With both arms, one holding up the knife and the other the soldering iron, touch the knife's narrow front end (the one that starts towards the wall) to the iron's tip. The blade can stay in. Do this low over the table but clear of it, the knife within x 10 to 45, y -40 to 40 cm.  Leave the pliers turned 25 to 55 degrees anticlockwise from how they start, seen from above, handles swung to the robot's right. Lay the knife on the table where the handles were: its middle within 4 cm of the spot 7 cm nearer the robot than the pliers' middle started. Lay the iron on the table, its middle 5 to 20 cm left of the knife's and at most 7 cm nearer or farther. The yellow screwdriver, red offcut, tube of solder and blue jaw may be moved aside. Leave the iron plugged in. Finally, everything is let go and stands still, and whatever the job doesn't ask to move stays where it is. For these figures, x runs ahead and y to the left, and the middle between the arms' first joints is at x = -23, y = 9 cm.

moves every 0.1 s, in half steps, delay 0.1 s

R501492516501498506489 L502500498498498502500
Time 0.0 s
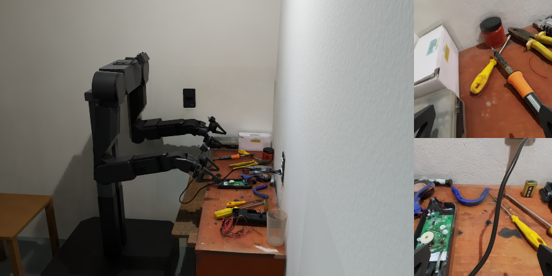C519 R514671624594535493493498400099e393671623 L523673735593537491478531407100e407668768

R503484532501496510489 L504500500
R513464555501492510470 L505498493496494502490
R523450574503490514476 L507498491496492502490
R524450570503490510488 L511494487496494500495
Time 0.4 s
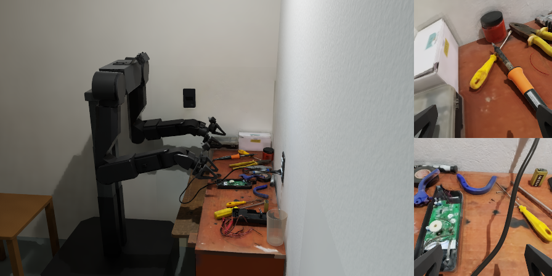C519 R513672630588547495496497400069e396671625 L522674735592540493480529407092e407669767

R530458568503490508486 L513492489496494502491
R534476567499490516486 L513494487494492505491
R540478571501490516492 L513494485494492505495
R548488568501490516500 L515496485494492505489
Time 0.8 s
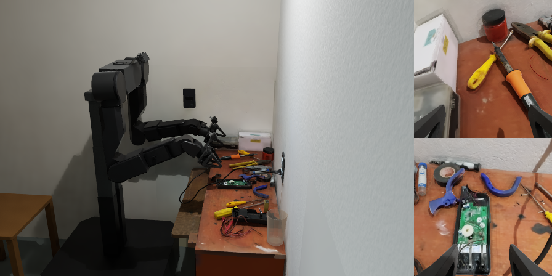C519 R518667642582557501502498400047e408671629 L523674733590543496484526405080e409670762

R550504562500492518500e581488507 L515498485494492505489
R553512560500492518500e580484499 L515500485492492505494
R555514559497488516500 L515500483493492507489
R555520555500490518500 L515500485495490507489
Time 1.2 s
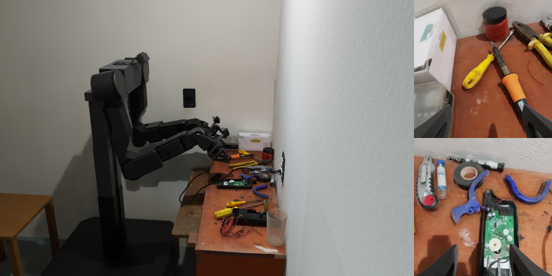C519 R527667653574567504507498400047e423669632 L525674731588547500489521403065e411671756

R551520560502490520500 L517496484494490505495
R554518564500490520500e581470511 L513500483492492505493
R556518561500492518500e585464505 L513502485492492505493
R555520555496490518500 L513504487493490507500
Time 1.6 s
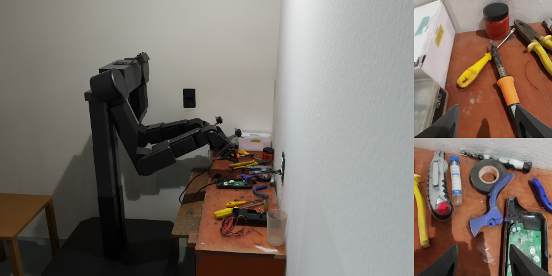C519 R537671663564576508512500401047e437665635 L526674729586551503494516402051e414672751

R551524552496490520500 L517502486493490507500e529498489
R552522562498490520500 L517500486492490505500e532498495
R552520562498490520500e582446517 L516500480494494505500
R551520560498490520500e584436515 L513506489495492507495
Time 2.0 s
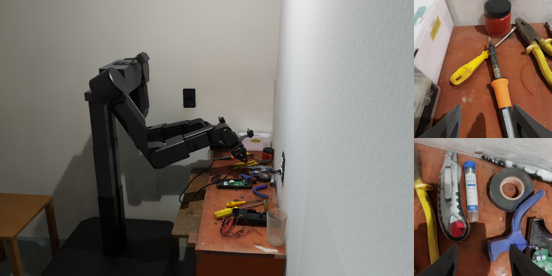C519 R547675672553584510518500402047e452657638 L528675726583556507501511401049e418672747

R550522546492492519500 L513506485493492507495
R542522546496494518500 L515502485494492505500e528496494
R524516542497494514500 L513500491496494502500e525496510
R519516532497494510500e543454510 L513500487498500502500
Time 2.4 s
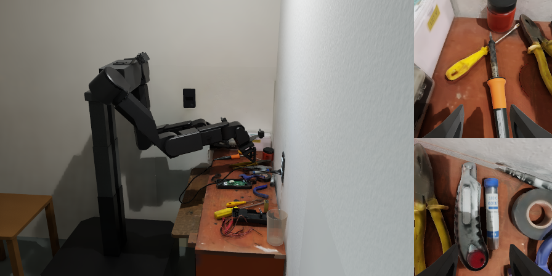C519 R556679681542590510522500402047e465645642 L529676724580560509507506400044e421672744

R520518524499496508500e541454504 L512504497496494504500
R523514512492496505500 L512504497494494505500
R517510509496498504500 L511500493496496502500e525496508
R505514516 L511502493494494503500e525494510
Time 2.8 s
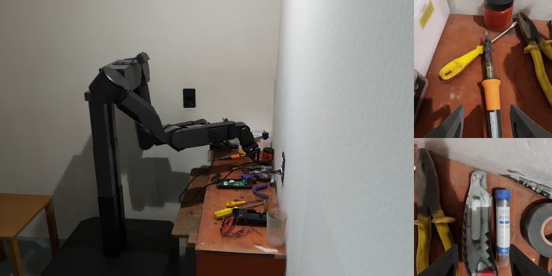C519 R560682684538592509524500403047e472638643 L530677723577563510510503401044e424671744

R501512516502498498500 L513502489498498502500
R501510510 L512502499498496502500
R499512508502498498500e505494492 L510502497
R497516506502498498500e505494490 L510500497498496502500e521494514
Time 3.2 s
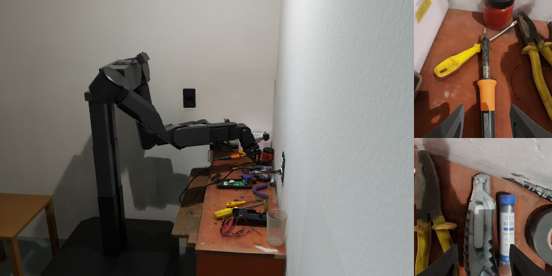C519 R561684688539591513525503403047e473637644 L531678721576565510513501401044e427671744

R499520492494498497500 L510500495e525494516
R503514484 L512494495
R499510490 L509498509
R500504496 L507500507
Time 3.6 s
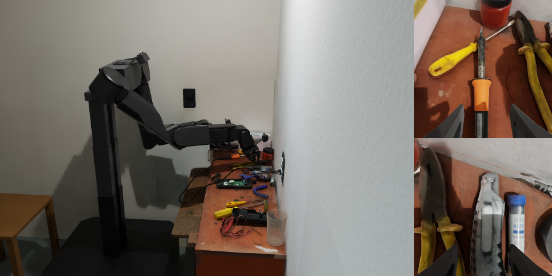C519 R561686687540591511525501403047e473636644 L531678720575566510514499401044e429670745

R498504496 L507500507
R498506496 L505498506
R500502496 L502498502
R502500496
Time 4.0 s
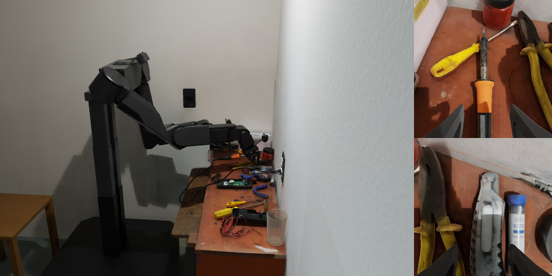C519 R561686687540591511525500403047e473636644 L532678720575566510514500401044e429670745

hold
hold
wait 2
R496514498502502498494 L508508503
R490524497501502494494 L516518505
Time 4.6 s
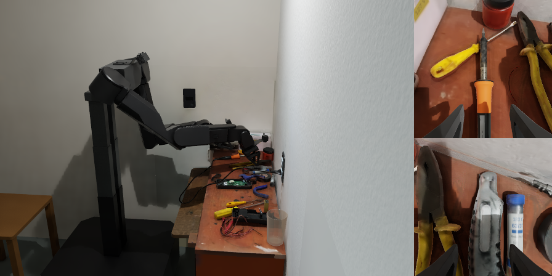C519 R562686687542590511525500403045e473637643 L532678720575565510514499401044e430670745

R486530497502502496500 L525530508
R486530499502500496500 L529536511
R496518504501500494500 L523542514e521494514
R498514504501500494500 L517542515e517494515
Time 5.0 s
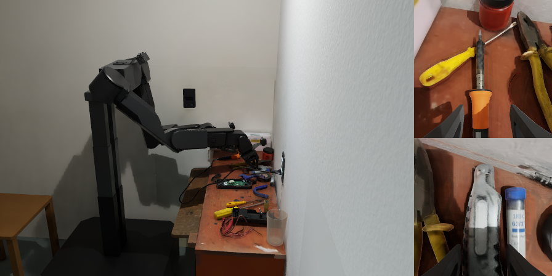C519 R561690686546588511524500403041e471640642 L538684721575565509514498401044e433669746

R494520505501500494500e497504490 L509540509
R490526505501500494500e495506488 L506538499
R492528497499496494500 L502528498
R492528501501498494500 L500520498
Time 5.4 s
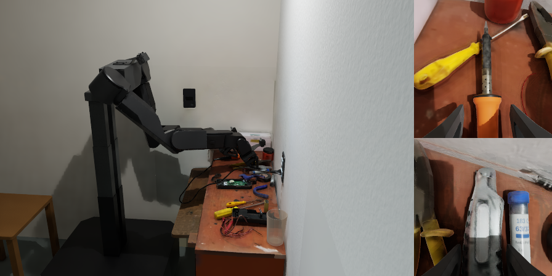C519 R561693686551585513524500403041e470640641 L539691722575565511514500401044e434669748

R490522503 L500510496
R488518503 L498506496e504498504
R492510503 L500502496e504498504
R494508503
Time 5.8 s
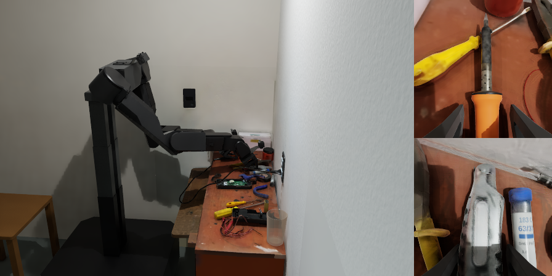C519 R561695686553584513524500403041e470641641 L539692721575566510514500401044e434669748

R492508505502500502460 L502498502500498500460
R494508505502500500460 L500498502500498500460
R494508503500500500464 L500500500500498500471
R492510503500500502464 L500500500500500500479
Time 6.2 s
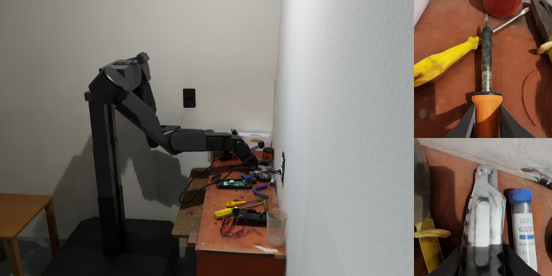C519 R561694686553584513524500403036e469641641 L539692722575566511514499401022e435669748

R492508503500500502464 L500500498500500500479
R492508503 L500500500498498500479
R502480500 L500494498
R510450497 L500486500
R522432494 L500482502
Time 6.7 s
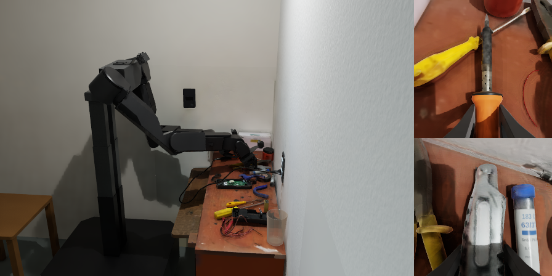C519 R560694686550586513524500403036e469641640 L539692722574566511515500401022e435669748

R525408488501496492490 L500470498500502498490
R519392488503490490490 L500456496e510496517
R523392490503490486490e514478455 L504452496499502494490e512494517
R513422489503480488490e511478445 L499450484501512492490
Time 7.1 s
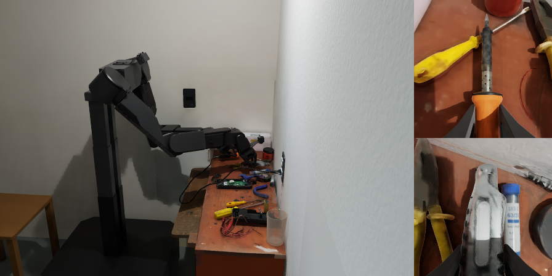C519 R558686684547587515527501404036e469641636 L538689721573568511515500401022e435668749

R507448483499464488490 L486452473499518494490
R508452471501464488490 L477466464500524496490
R505458465499466490490 L469484465500524496490
R502458474501464490490 L461502467500524500490
